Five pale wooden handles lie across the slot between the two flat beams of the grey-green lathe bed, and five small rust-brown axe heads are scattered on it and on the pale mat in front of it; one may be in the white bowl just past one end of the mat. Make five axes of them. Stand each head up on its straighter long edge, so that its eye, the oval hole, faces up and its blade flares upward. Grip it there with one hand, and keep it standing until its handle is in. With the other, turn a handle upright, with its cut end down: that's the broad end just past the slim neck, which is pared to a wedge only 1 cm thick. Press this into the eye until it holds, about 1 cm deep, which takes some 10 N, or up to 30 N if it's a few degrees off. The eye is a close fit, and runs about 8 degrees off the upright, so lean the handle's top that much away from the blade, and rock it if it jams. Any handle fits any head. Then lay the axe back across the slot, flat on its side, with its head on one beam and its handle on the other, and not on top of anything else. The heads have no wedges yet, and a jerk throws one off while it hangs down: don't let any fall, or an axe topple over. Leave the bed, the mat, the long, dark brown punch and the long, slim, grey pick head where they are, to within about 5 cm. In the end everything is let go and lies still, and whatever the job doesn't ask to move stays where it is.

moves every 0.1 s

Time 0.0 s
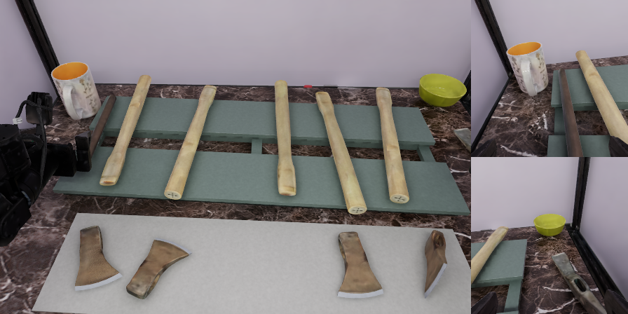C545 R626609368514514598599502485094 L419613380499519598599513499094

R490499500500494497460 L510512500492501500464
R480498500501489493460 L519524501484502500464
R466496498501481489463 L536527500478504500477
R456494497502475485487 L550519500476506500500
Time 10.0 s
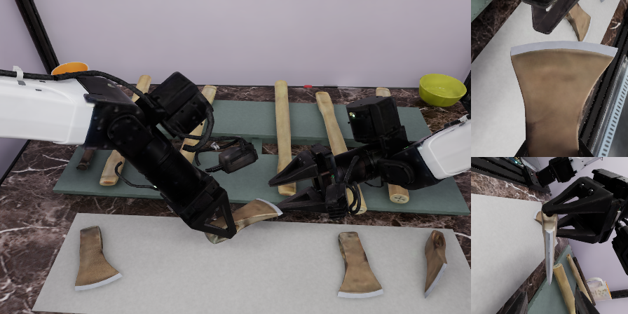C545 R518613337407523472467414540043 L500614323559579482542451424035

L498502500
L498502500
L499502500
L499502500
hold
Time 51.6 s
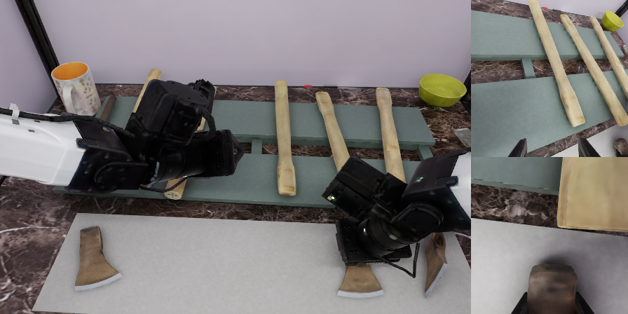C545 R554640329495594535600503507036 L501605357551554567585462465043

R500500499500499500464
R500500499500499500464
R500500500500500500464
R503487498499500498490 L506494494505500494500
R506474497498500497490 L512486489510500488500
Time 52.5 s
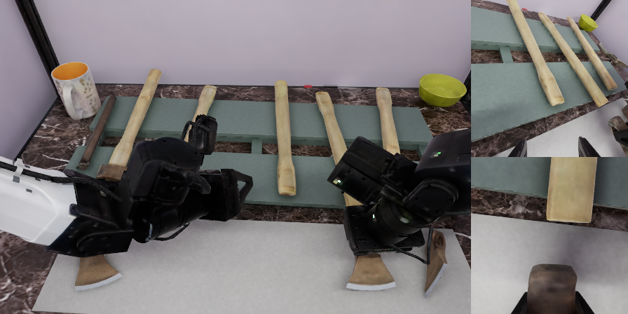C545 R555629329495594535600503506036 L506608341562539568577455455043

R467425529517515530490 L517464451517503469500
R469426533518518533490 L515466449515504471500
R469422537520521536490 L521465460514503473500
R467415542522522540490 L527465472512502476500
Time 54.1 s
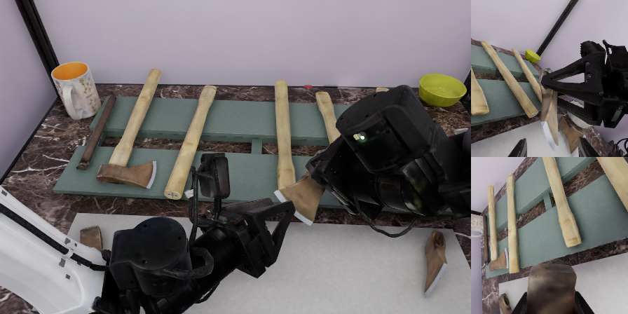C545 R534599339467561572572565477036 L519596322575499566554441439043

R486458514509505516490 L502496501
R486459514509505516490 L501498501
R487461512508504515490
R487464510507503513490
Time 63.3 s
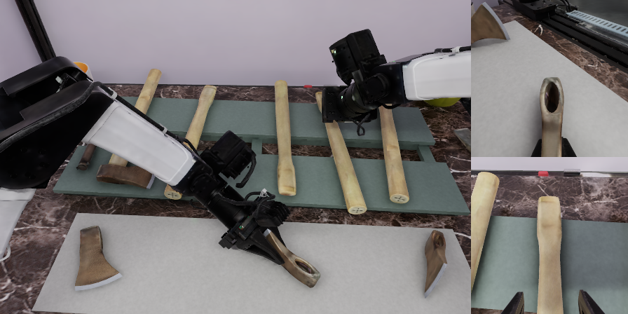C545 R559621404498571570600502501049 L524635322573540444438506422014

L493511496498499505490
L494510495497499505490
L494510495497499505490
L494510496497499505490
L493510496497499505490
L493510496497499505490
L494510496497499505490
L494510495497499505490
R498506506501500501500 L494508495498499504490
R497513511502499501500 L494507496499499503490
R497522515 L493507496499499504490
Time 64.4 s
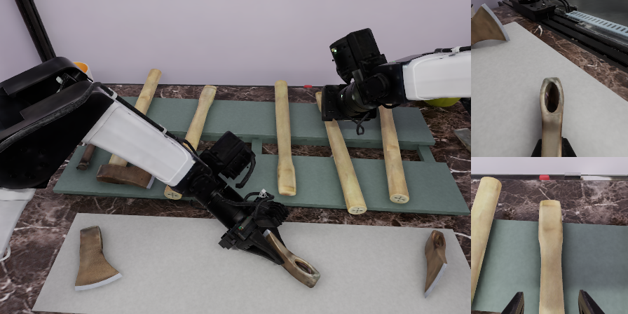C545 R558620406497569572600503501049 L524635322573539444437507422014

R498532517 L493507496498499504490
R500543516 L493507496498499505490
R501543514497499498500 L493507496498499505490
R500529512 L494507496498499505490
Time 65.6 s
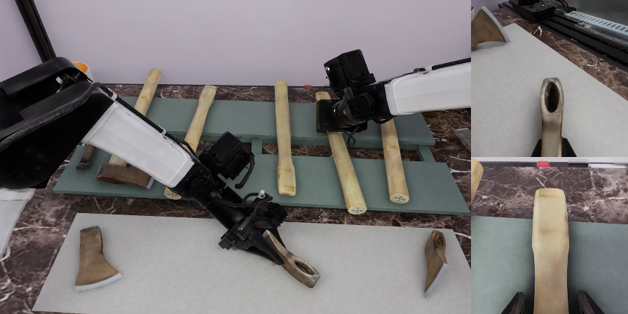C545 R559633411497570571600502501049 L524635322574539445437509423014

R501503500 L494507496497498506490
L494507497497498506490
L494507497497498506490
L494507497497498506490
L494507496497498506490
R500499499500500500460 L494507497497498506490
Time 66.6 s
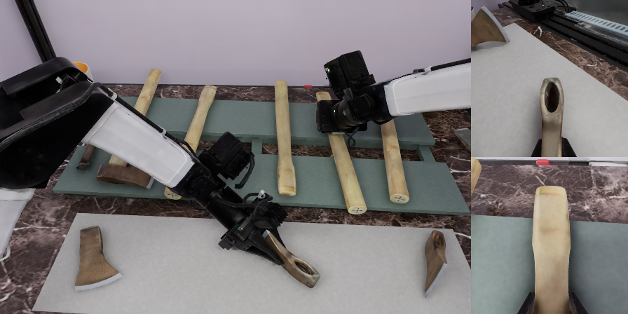C545 R559633411497570571600502501029 L524635322574539445437509423014

R500499499500500500472 L494507497497498506490
R502489494 L494507497497498506490
R503478489499501499490 L494507496497498506490
R502464483499501500490 L494507496497498506490
R502450477 L493507497497498506490
R500447468496503505490 L494507497497498506490
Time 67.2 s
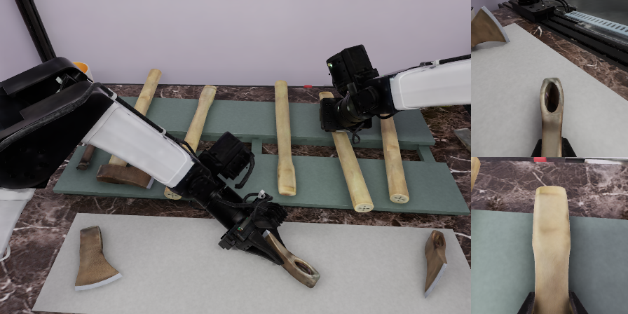C545 R560629408498573569600501501029 L524635322574539445437509423014

R496450459492504509490 L494507497497498506490
R492464439483506513490 L494507496497499506490
R490479422475507516490 L494507496497498506490
R489486409469508517490 L494507497497498506490
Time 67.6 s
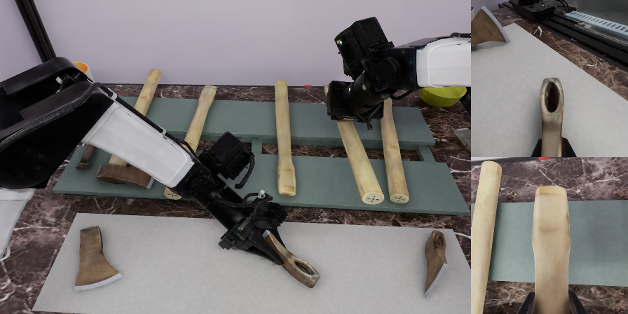C545 R558617395493580560599513496029 L524635322574539445437509423014

R490486403467510518490 L493507497497498506490
R490482403466511518490 L494507497497498506490
R489480403466511518490 L494507496497498506490
R488479404465511518490 L494507496497499506490
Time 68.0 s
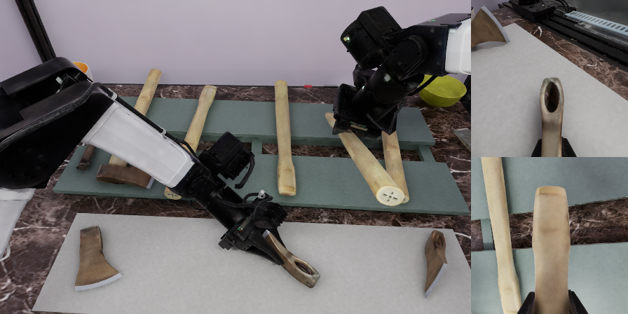C545 R553611372481590538595527482029 L524635322574539445437509423014

R488479405464511517490 L494507497497498506490
R489479405463511516490 L494507497497498506490
R490479405462511515490 L494507497497498506490
R491479405461510514490 L494507497497498506490
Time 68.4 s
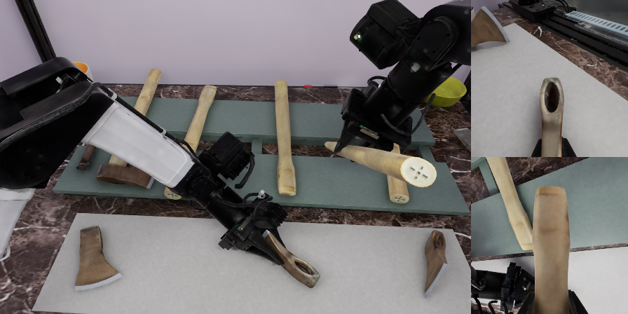C545 R548604350468594515587535465029 L524635322574539445437509423014

R492479405461510512490 L494507497497498506490
R491479408460509512490 L494507496497498506490
R489479410459509511490 L494507496497498506490
R483478418459507512490 L494507497497498506490
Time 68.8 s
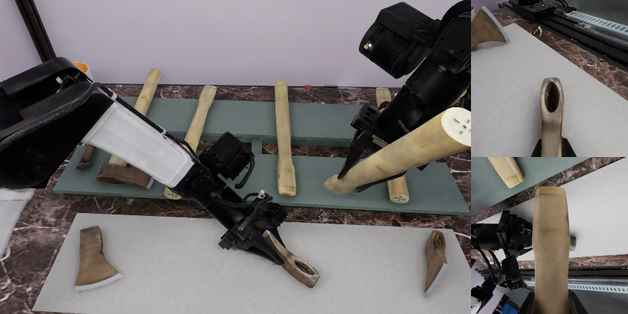C545 R543598330457590491579533449029 L524635322574539445437509423014

R478477424460506512490 L494507497497498506490
R475479436464504512490 L494507497497498506490
R476480445468503512490 L494507497497498506490
R481488458475502509490 L494507497497498506490
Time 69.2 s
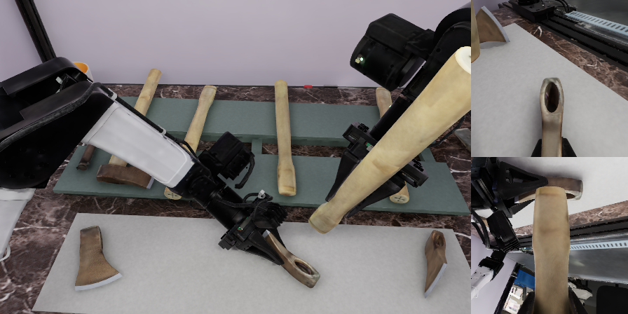C545 R535594316446579471574528438029 L524635322574539445437509423014

R486497469480501507490 L494507497497498506490
R491507479486500505490 L494507497497498506490
R495514485490500503490 L494507496497499506490
R498519486491500501490 L494507496497499506490
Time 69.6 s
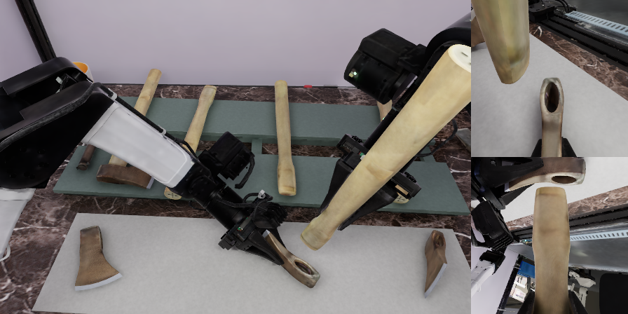C545 R533597314443575467572526436029 L524635322574539445437509423014

R500521486491500499490 L494507497497498506490
R500514486491500500490 L494507497497498506490
R499508487491500500490 L494507497497498506490
R499503487491500500490 L494507497497498506490
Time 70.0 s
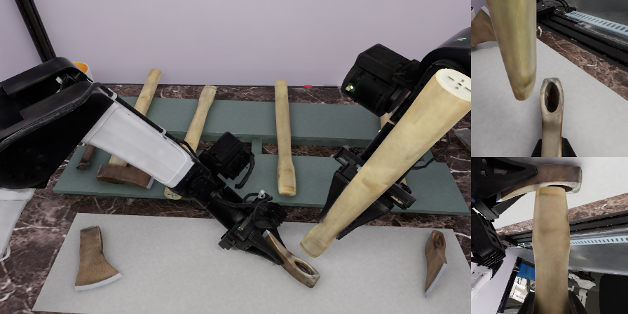C545 R533601313444575466572525436029 L524635322574539445437509423014

R499501487491499500490 L494507497497498506490
R500501486491499500490 L494507496497498506490
R500501486491499500490 L494507496497498506490
R501500487492500500490 L494507497497498506490
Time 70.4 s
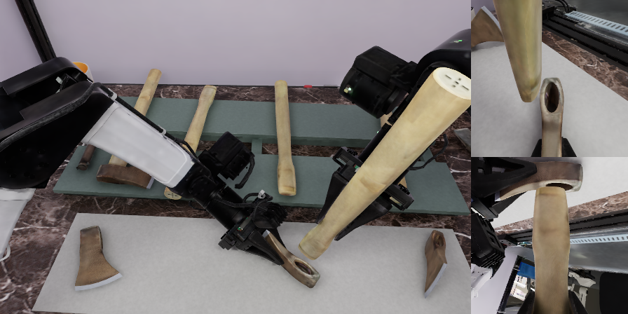C545 R533601313443574465572524435029 L524635322574539445437509423014

R501500489493500500490 L494507497497498506490
R501500492495500499490 L494507497497498506490
R501500495 L494507497497498506490
R501500497 L494507497497498506490
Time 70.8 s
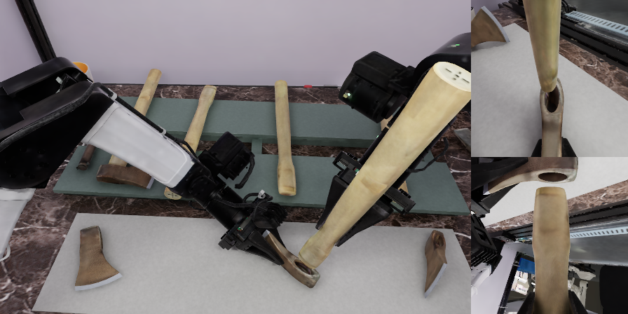C545 R533601311443572461572522434029 L524635322574539445437509423014

L494507497497498506490
L494507496497498506490
L494507497497498506490
L493507497497498506490
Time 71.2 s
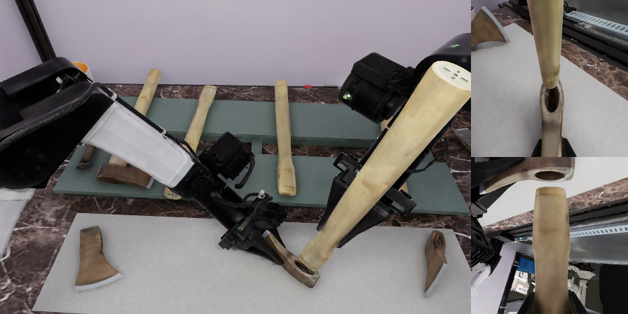C545 R533601310443572460572520434029 L524635322574539445437509423014

L494507497497498506490
R502502501502496500490 L494507496497498506490
R503505500502493500490 L494507496497499506490
R502507502502492500490 L494507496497498506490
R500505505503492501490 L494507497497498506490
R499500506504494502490 L494507497497498506490
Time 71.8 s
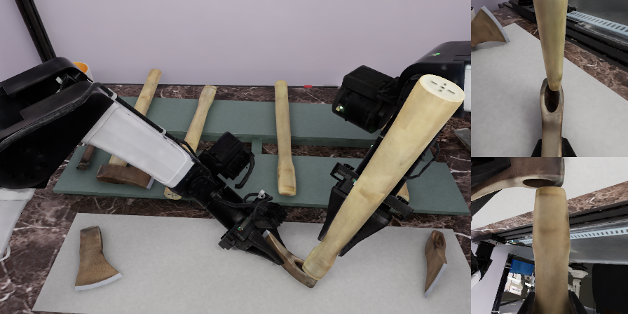C545 R534605309447572455576517438029 L524635322574539445437509423014

R498495507505496503490 L494507497497498506490
R499493506504497503490 L494507497497498506490
R499493506504498503490 L494507496497498506490
R499493506504499502490 L494507497497498506490
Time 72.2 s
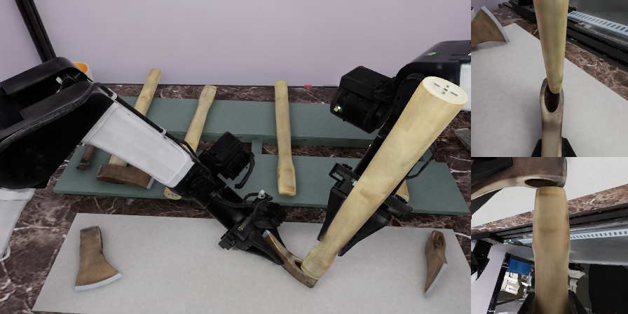C545 R534605309448572455577518439029 L524635322574539445437509423014

R499494506504499502490 L493507497497498506490
R499495505503499502490 L493507497497498506490
R500497504 L494507496497498506490
R501499502 L494507496497499506490
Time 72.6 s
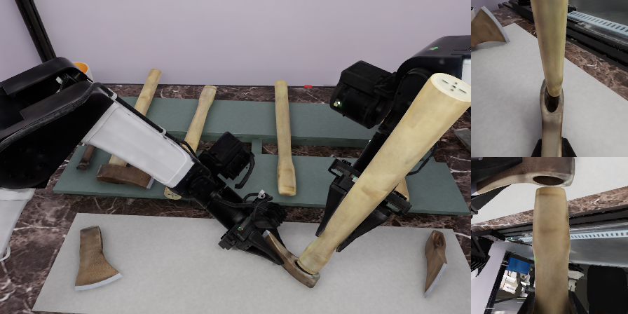C545 R533603310447572456578521441029 L524635322574539445437509423014

L494507496497499506490
L494507497497498506490
R500500502 L494507496497498506490
L494507496497498506490
R500500502 L494507497497498506490
L494507497497498506490
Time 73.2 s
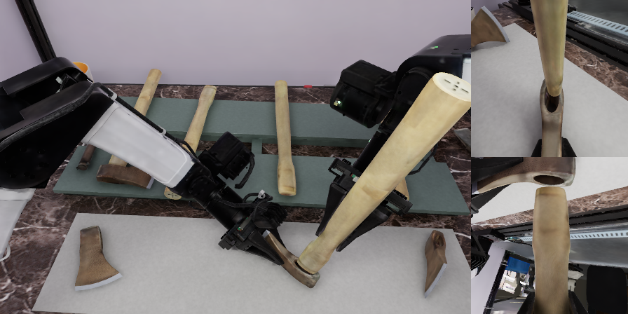C545 R533603310447573456578521441029 L524635322574539445437509423014

L494507497497498506490
L494507497497498506490
L494507497497498506490
L494507497497498506490
R500502501 L494507497497498506490
R500504502 L494507497497498506490
R500505502 L494507496497498506490
R500507501 L494507496497498506490
R500508501 L494507497497498506490
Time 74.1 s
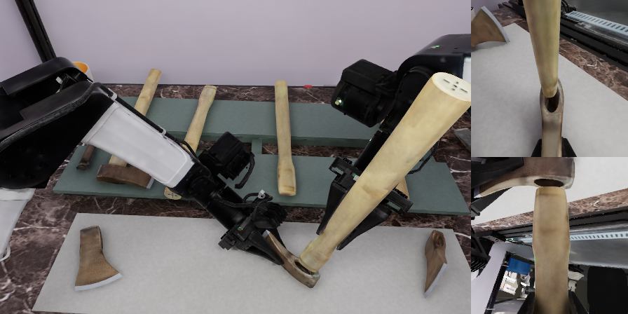C545 R533603311447573457578521441029 L524635322574539445437509423014

R500509501 L494507497497498506490
R501511502500501500490 L494507497497498506490
R502513502 L494507497497498506490
R504515502500499498490 L494507497497498506490
R506515501500497497490 L494507497497498506490
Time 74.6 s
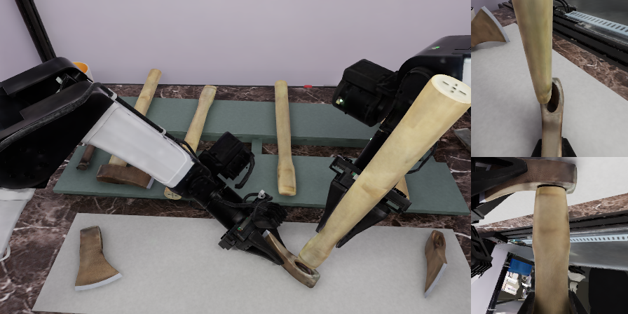C545 R534604312446573458577522441029 L524635322574539445437509423014

R503514498500498497490 L494507497497498506490
R501511495499500498490 L494507497497498506490
R500511495499502498490 L494507497497498506490
R500512495499504498490 L494507497497498506490
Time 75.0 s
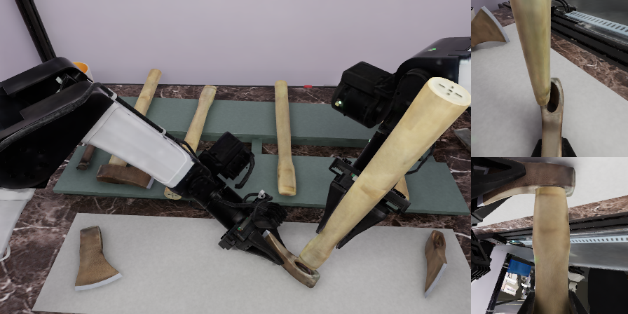C545 R534605312446573457577522440029 L524635322574539445437509423014

R502514498499502496490 L494507497497498506490
R504516501500500494490 L494507496497498506490
R502513500501499496490 L494507496497499506490
R498510498501498499490 L494507497497498506490
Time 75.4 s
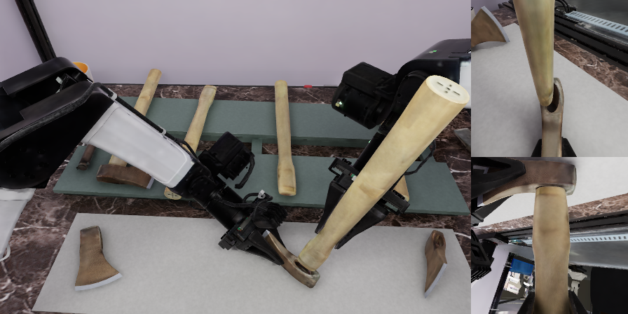C545 R533605312446572457576521439029 L524635322574539445437509423014

R498510496 L494507497497498506490
R499510497 L494507497497498506490
R499510498 L494507497497499506490
R499510497 L494507497497498506490
R499510497 L494507497497498506490
R499510497 L494507496497498506490
R500510497 L494507496497499506490
R501510498 L494507497497498506490
